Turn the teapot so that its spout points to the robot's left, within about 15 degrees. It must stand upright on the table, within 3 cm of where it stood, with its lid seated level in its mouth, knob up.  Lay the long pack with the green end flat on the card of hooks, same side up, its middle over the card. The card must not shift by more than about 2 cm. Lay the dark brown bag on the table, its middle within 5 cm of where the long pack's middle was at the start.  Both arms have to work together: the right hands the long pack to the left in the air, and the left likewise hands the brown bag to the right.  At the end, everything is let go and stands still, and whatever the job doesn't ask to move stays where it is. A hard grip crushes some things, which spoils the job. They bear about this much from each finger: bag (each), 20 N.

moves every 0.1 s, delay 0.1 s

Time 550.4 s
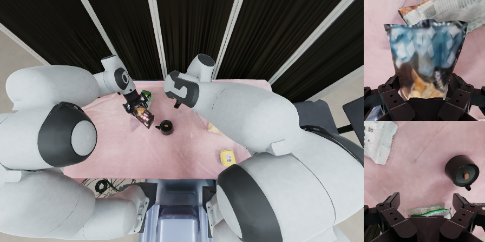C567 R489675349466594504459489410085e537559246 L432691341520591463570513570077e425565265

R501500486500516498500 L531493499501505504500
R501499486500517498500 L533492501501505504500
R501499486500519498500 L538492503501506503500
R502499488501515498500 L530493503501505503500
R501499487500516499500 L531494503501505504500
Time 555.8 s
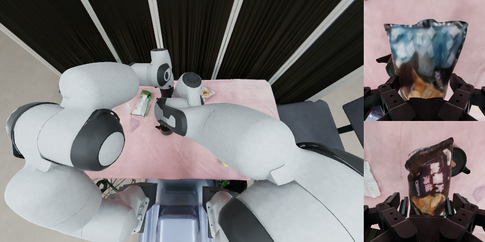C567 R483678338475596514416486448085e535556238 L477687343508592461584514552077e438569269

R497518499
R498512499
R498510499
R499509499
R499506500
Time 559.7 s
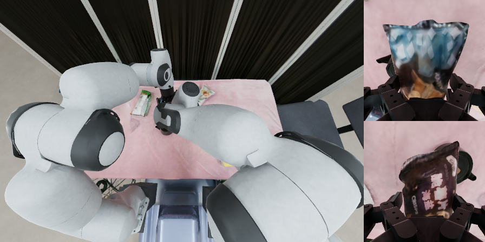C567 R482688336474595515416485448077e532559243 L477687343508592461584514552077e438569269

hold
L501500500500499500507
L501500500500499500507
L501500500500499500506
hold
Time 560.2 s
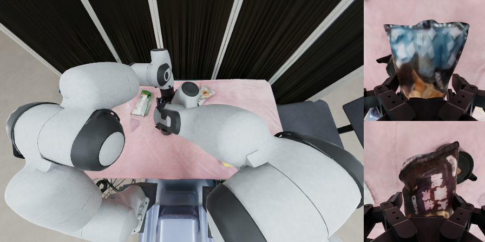C567 R482688336475596515416486448077e532559243 L477687343508592461584514552085e438569269

hold
hold
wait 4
L501489499
L503477499
L499465504
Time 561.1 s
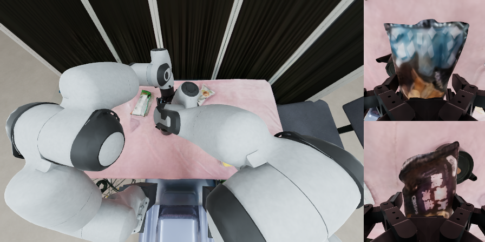C567 R482688336475596515415486449077e532559243 L477686344509592462584514553085e438569269

L495455509
L493459511
R510505502499498500500 L486465519
R520509504498496500500 L480472524
R533516507498493500500 L483484520
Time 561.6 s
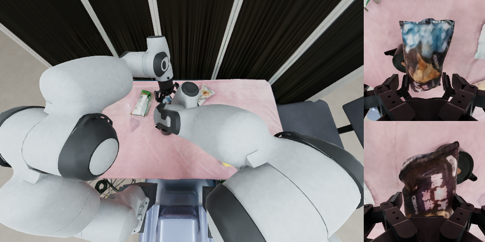C567 R483688336475596515416486448077e532559243 L477672347509592463584513553085e437566265

R541521509498492500500 L487493515
R538521509498492500500 L492500509497503501500
R530529508498493500500 L496504506497503501500
R521533507499494501500 L496505506498503501500
R511529506499495502500 L496505507498503501500
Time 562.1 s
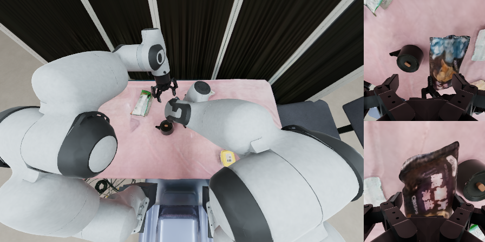C567 R497695338476597511419487442077e534560247 L474668349510592463583513555085e436566266

R503529507500496502500 L496504507498503501500
R497526509501498502500 L496502506
R494524510502499502500 L497501504
R494519511503499502500 L498499502
R495517510503499502500
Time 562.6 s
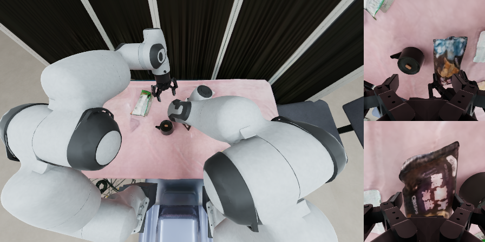C567 R500705337477597507421485440077e532564253 L473670351508592461584515552085e437568269

R496515510503499502500 L499498499
R497513510502500503500 L500499498
R497513510502500503500 L500499498
R497512509502500502500 L500499498
R498512508503500502500 L500499498
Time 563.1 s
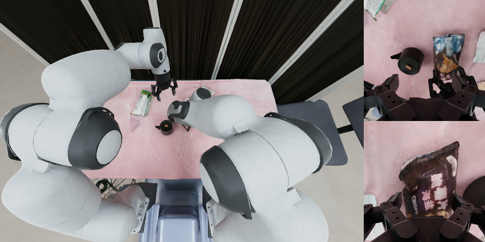C567 R500709337476597507421485440077e531566256 L473670352508592461584515552085e437569269

R497512507503499502500 L500499498
R497509507503499502500 L500499498
R498507508503500502500 L500499498
R498504508503500502500 L500499498
R497503508502500502500 L500500498
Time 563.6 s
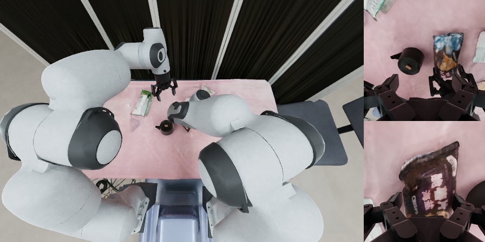C567 R500712337476597507421486440077e531568258 L473670352508592461584515552085e437569269

R497502508502500502500 L500499498
R497502508502500502500 L500499498
R498502507 L500500498
R499503505 L500500498
R500502503 L500500498
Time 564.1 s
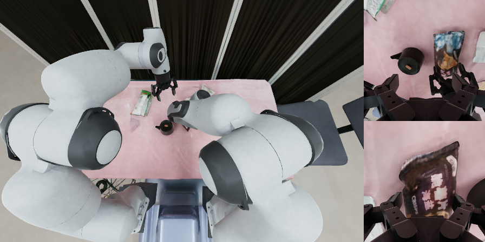C567 R499712339475596509422485440077e531568259 L473670352508592461584515552085e437568269

L500500498
hold
hold
hold
hold
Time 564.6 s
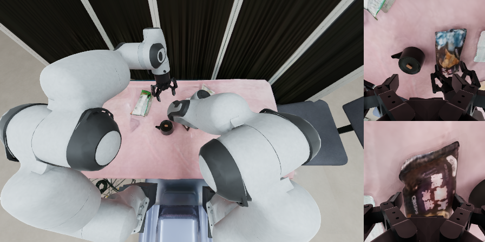C567 R499713339475596509422485440077e532569260 L473669351508592461584515552085e437568268

hold
hold
R500499499500500500508
R500499499500500500508
R500499499500500500505
hold
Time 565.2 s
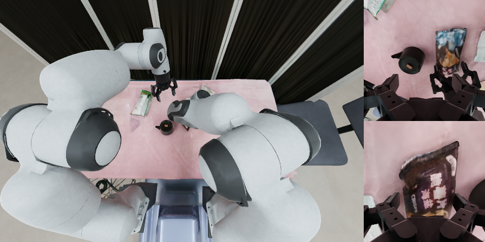C567 R499713339475596509422485440085e532569260 L473669351508592461584515552085e437568268

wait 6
R501493496
R503487492
R503477492
R503468491
R503457491
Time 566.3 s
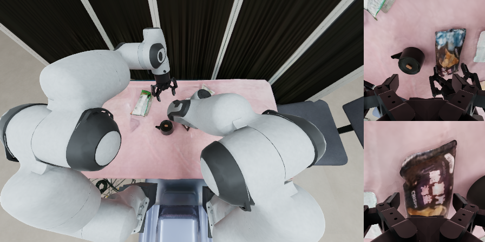C567 R499710340474596511422486439085e532567257 L473669351508592461584515552085e437568268

R503449491
R504449490497500499500
R505453489497500499500
R506470488497500498500
R507485487496500498500
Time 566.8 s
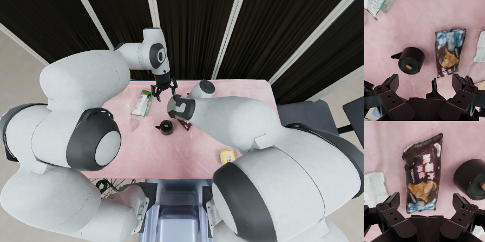C567 R498692341472595512422485439085e536560247 L473669351508592461584515552085e437568268

R507497488496500497500
R507503489496501497500
R506504491496501497500
R506503492497500497500
R504501494498500498500
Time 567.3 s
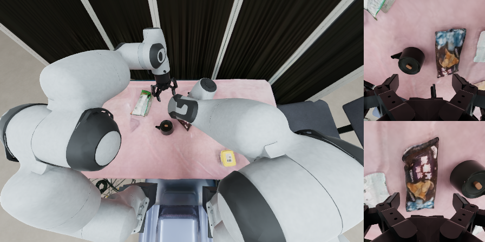C567 R499690339473596511422485439085e537558244 L473669351508592461584515552085e437568268

R502499497
R501498498
R500498499
hold
hold
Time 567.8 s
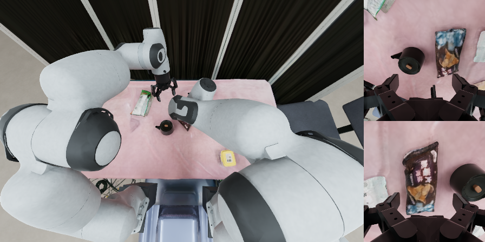C567 R500690338475596510422485439085e537558244 L473669351508592461584515552085e437568268

hold
hold
hold
hold
hold
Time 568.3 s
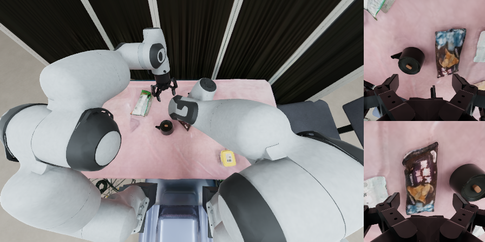C567 R500690337475596510422485439085e537558244 L473669351508592461584515552085e437568268

hold
hold
hold
hold
hold
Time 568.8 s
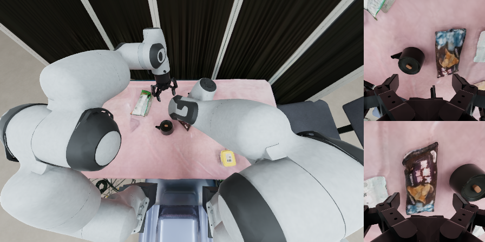C567 R500690337475596510422485439085e537558244 L473669351508592461584515552085e437568268

hold
hold
hold
hold
hold
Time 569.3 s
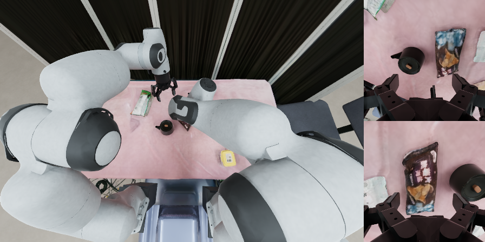C567 R500690337475596510422485439085e537558244 L473669351508592461584515552085e437568268

done
